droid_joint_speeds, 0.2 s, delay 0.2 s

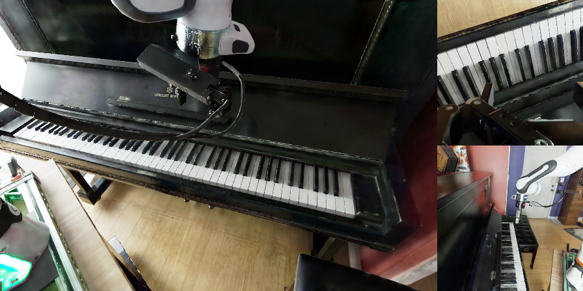R joints -2 -2 -19 -130 13 123 -41, 471 -134 236, -2 22 -97, -21 95 22, 88. Camera 219 -488 553, 47 53 -71, 72 -69 -5

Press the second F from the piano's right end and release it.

[-0.10, 0.36, -0.01, 0.16, 0.13, 0.07, -0.39, 0.00]
